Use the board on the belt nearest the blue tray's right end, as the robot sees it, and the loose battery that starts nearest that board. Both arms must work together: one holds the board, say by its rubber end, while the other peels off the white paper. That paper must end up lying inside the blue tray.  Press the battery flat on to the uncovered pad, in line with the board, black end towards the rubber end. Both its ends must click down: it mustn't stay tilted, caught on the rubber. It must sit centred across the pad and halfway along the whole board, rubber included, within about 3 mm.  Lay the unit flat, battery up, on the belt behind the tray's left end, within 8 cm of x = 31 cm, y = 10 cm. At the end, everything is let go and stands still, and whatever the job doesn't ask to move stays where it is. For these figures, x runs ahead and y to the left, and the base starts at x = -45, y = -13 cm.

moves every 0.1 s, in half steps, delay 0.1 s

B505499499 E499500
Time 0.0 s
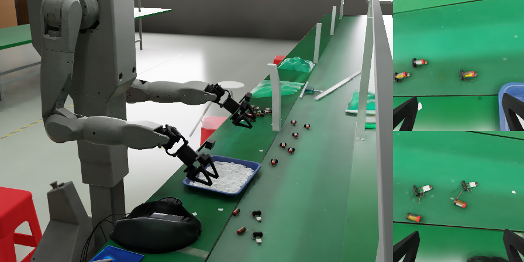C520 R515675603573562470471487405089e373643656 L564669741579560485470517406089e417642778 E500562

B510497500
B514496500
B518495500
B519494500
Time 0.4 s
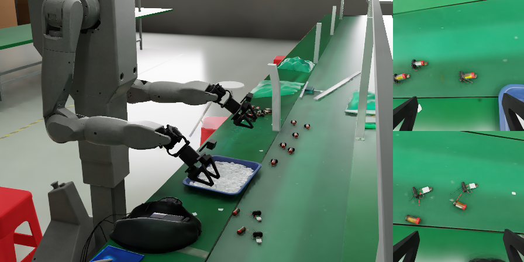C520 R517675602573562470471487405089e375643655 L566669740579560485470517406089e419642777 E500562

B519493500
B519493500
B519493500
B519493500
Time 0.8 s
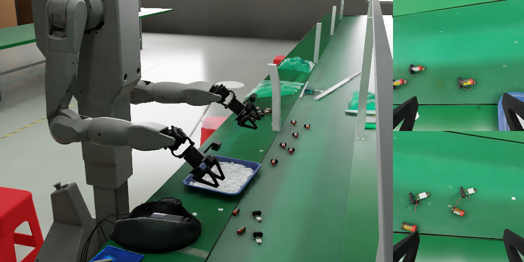C520 R521675599573562470471487405089e379643652 L570669737579560485470517406089e423642774 E500562

B519493500
B519493500
B519494500
B519494500
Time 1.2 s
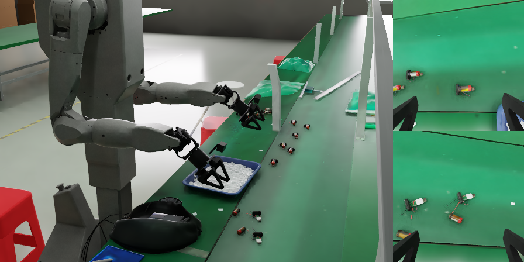C520 R525675596573562470471487405089e384643650 L574669734579560485470517406089e427642771 E500562

B519494500
B519493500
B519493500
B519493500
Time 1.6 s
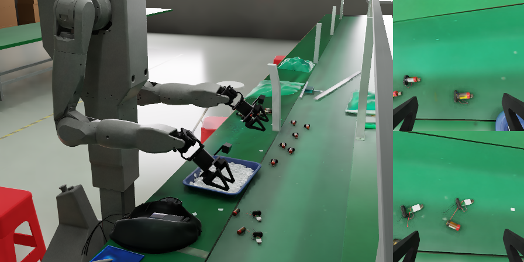C520 R530675593573562470471487405089e388643647 L579669731579560485470517406089e431642769 E500562

B520493500
B520494500
B520494500
B519494500
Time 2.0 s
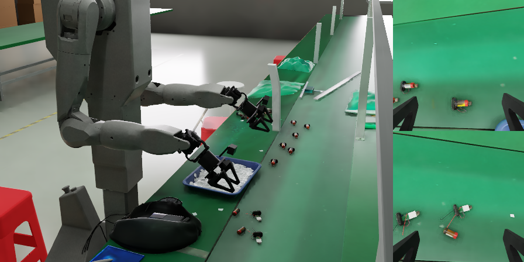C520 R533675591573562470471487405089e392643644 L582669729579560485470517406089e435642766 E500562

B519493500
B519493500
B519493500
B519493500
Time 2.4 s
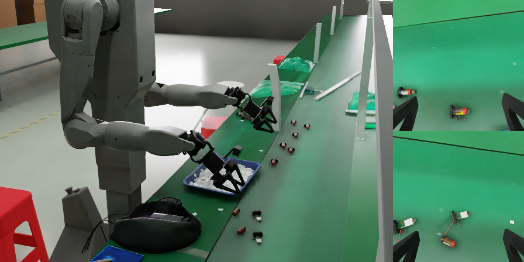C520 R538675588573562470471487405089e396643642 L587669726579560485470517406089e439642763 E500562

B519493500
B519493500
B519493500
B519494500
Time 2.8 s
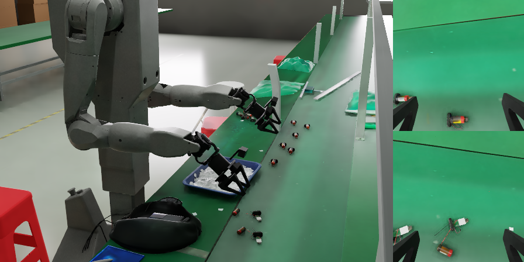C520 R542675585573562470471487405089e400643638 L591669723579560485470517406089e444642760 E500562

B519494500
B519494500
B519493500
B519493500
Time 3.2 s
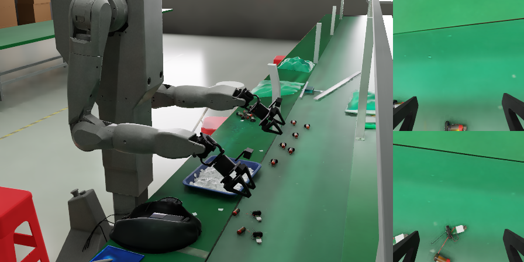C520 R546675582573562470471487405089e405643636 L595669720579560485470517406089e448642757 E500562

B519493500
B519493500
B515495500
B510496500
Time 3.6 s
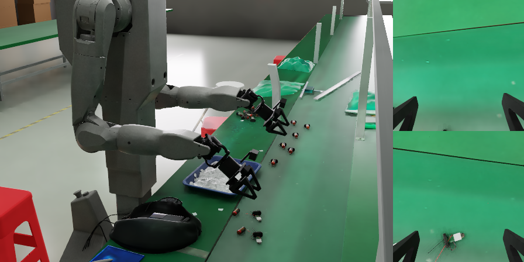C520 R550675579573562470471487405089e408643633 L599669717579560485470517406089e451642755 E500562

B505498500
hold
hold
hold
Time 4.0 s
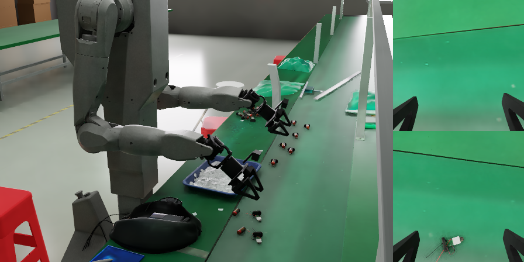C520 R551675579573562470471487405089e410642631 L600669716579560485470517406089e453642754 E500562

R501504504500492500460 L492506482498506501464
R502508508501482502460 L484512463498512501464
R502512506501472502465 L471520436496520501477
R500514500501466502485 L463528426496526501500
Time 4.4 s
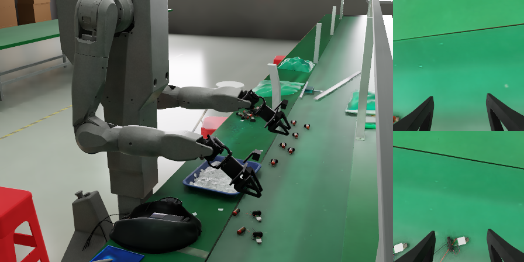C520 R552676582575562477480488403048e408642628 L599669711578559480465516408053e453642755 E500562

R500520500499456504500 L455538412497532503500
R503522501499448504500 L450542403497536503500
R506520504501440504500 L447540395495538504500
R506518500501438502500 L448540393494540502500
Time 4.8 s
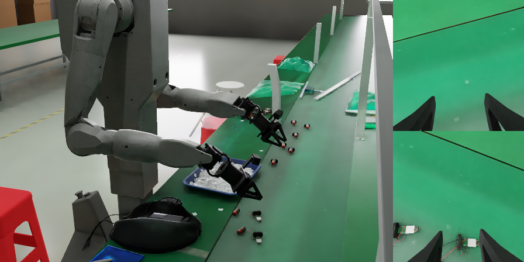C520 R552681586577564503512491401039e406638610 L589676691570560460444511418052e452642758 E500562

R506520498499434503500 L450540392494540502500
R506518494499436503500 L455536393494540502500
R511514490499438503500 L456536390494540502500
R515512495501440502500 L456536390496540499500
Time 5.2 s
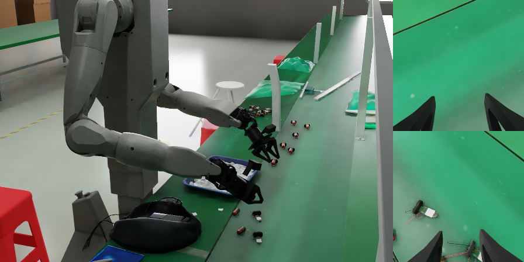C520 R552687591563565543560495420039e414630590 L575686665551559437420505440052e458641758 E500562

R515514499501438502500 L458534390496538499500
R518510503501446502500 L455534388494538502500
R516504497500462500500 L481518435496522501500
R518504498500460500500 L479516429496524499500
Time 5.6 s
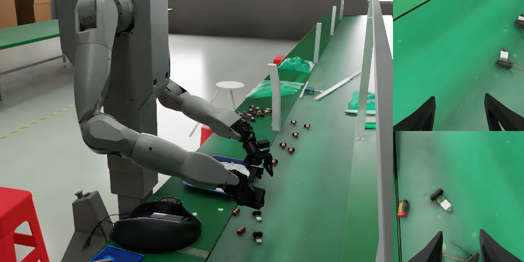C520 R553691592541566563585497447039e429625583 L566694645532558425408501462052e465641753 E500562

R513510508503454501500 L465524406494532500500
R511514509501464502500 L473524429496524501500
R523504512502466499500 L480516431496518501500
R515508514504458501500 L475520424496522499500
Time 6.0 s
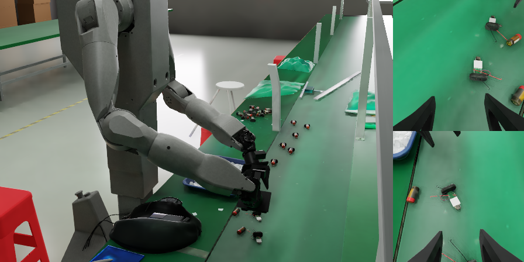C520 R553694594524566572595499470039e442622583 L560698632520555419403500476052e471640746 E500562

R516524522503468501500 L482550437498518501500
R526526536501482497500 L494548449496510499500
R517530539501490497500 L500542468
R505538534 L503536482
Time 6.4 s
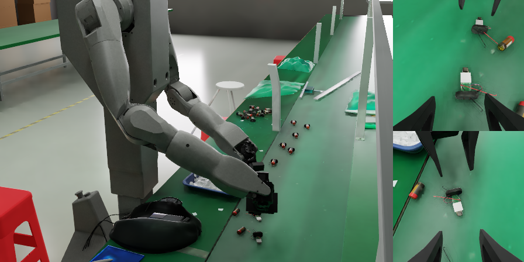C520 R555698598509565576599499489039e456619588 L557707622512553416401499486052e476639738 E500562

R502522518 L504518492
R502508508 L503504495
R503498501 L501496496
R503496497 L501496496
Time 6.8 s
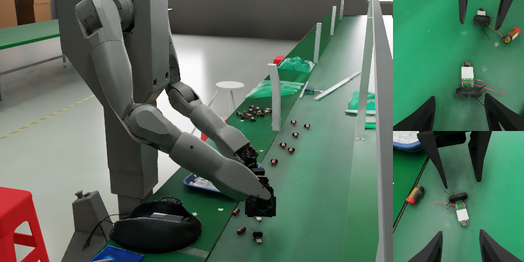C520 R554703602507564576600501490039e459620592 L557711622511554416401499486052e477638735 E500562

R503498497 L501496496
L501496496
R504498499
R502498499
hold
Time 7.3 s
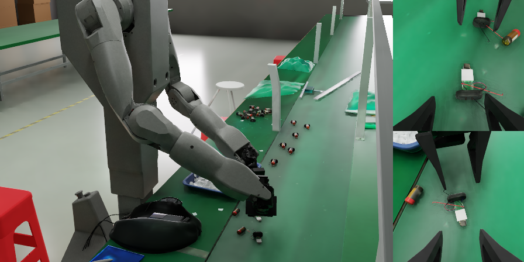C520 R555703602507564576600500490039e459620592 L557710621511554416401499486052e477638734 E500562

hold
L491500486
L483500472502502499500
L483512474
L492524482
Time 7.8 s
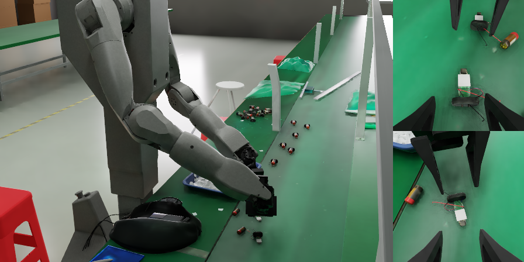C520 R555703602507564576600500490039e459620592 L555710617511553416401500488052e477638732 E500562

L501530497
L503526501
L503512501
L502504499
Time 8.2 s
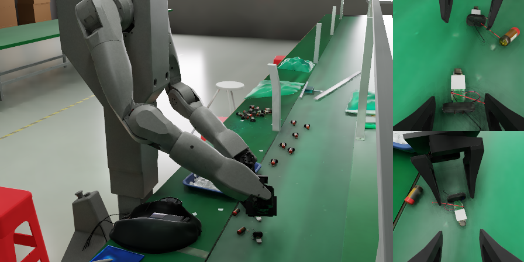C520 R555703602507564576600500490039e459620592 L555716617511554417401500487052e478638729 E500562

hold
hold
hold
hold
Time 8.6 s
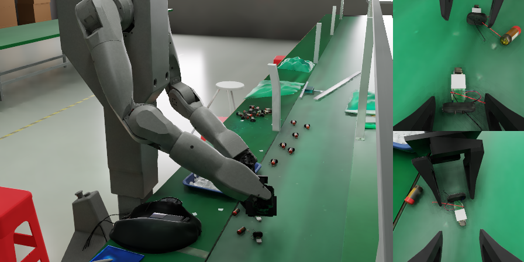C520 R555703602508564576600500490039e459620592 L555715616511554417401500487052e478637729 E500562

hold
L501500502501500502460
L501500502500502500460
L501500502500500500461
L503500501500500500469
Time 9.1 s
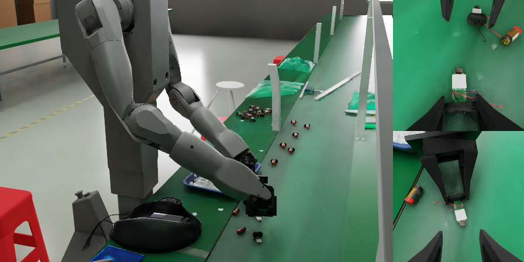C520 R555703602508564576600500490039e459620592 L555715616511554416401500487032e478637729 E500562

L498502501501500502469
L498502501501500502469
L499490504
L501482510500502500490
R500504519 L501482515498514501490
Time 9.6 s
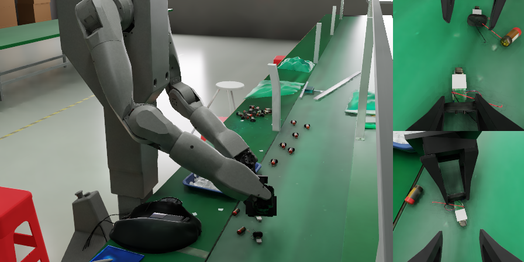C520 R555703602508564576600500490039e458620592 L555712615510553416401500488032e479637730 E500562

R499508536 L502496527500522500490
R499516557 L509504533502524499490
R492528568 L514496529501524497490
R493532563 L512492519499520498490
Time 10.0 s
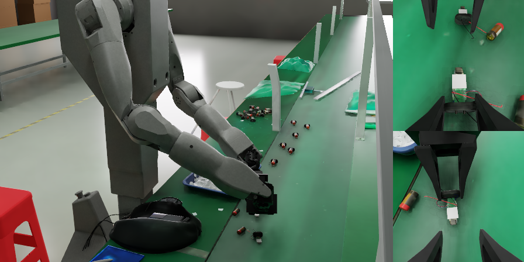C520 R556705607509565575599499489039e457622593 L554712620495554416400499505032e483636732 E500562

R496528554 L509494516499514498490
R501516529 L505500509502506499490
R500506513 L502502506
R501500504
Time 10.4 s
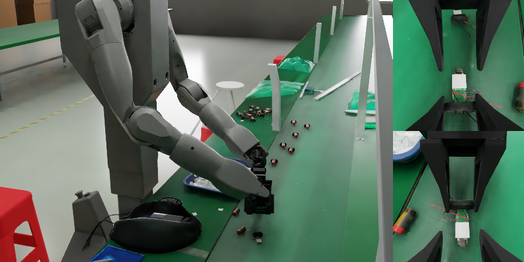C520 R555708615508564576600499490039e457623597 L556711622491553416401500511032e487635733 E500562

hold
L499504503
L499502503
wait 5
R503508510
R508518518
R509518520
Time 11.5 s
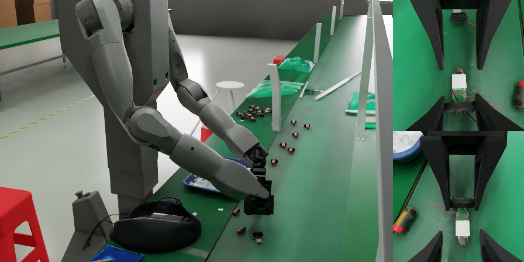C520 R555711614508565576599500489039e458624598 L556711622491554416401500511032e487635733 E500562

R511510528
R509506522
R507506515
R504504507
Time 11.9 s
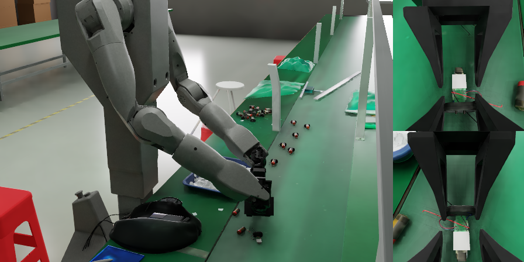C520 R556713619508564576599500490039e460624600 L556711622491554416401500511032e487635733 E500562

R504500505
R505498503
R505498503
R505498503
R505498503
R503498503
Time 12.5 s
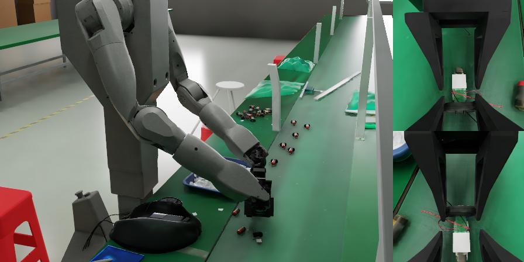C520 R556713619508564576599500490039e461624601 L556711622491554416401500511032e487635733 E500562

hold
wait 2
R500500500500498500495
R500500500500498500495
R500498500500500500492
